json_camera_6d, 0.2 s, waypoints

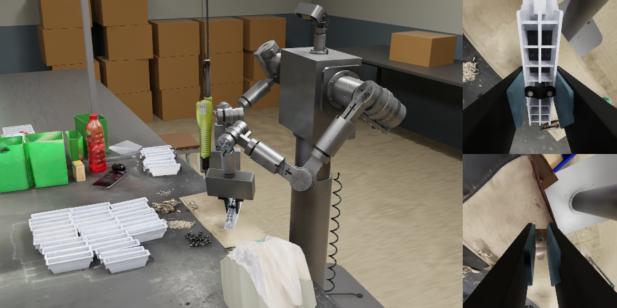R -41 124 2036, 1 94 34, 100 0 -2, 11. L 5 181 1767, 7 77 63, 97 9 -21, 24. Camera 871, 0 -94 -34
{"right": {"position": [-0.041, 0.124, 2.036], "rotation": [0.018, -0.338, 0.941, 1.000, -0.001, -0.020], "gripper": 0.011}, "left": {"position": [0.005, 0.181, 1.767], "rotation": [0.216, -0.631, 0.745, 0.974, 0.085, -0.211], "gripper": 0.024}}

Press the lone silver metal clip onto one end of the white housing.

{"right": {"position": [-0.043, 0.122, 2.036], "rotation": [-0.733, -0.224, 0.643, 0.680, -0.248, 0.690], "gripper": 0.000}, "left": {"position": [0.005, 0.181, 1.767], "rotation": [0.218, -0.630, 0.745, 0.973, 0.082, -0.215], "gripper": 0.014}}
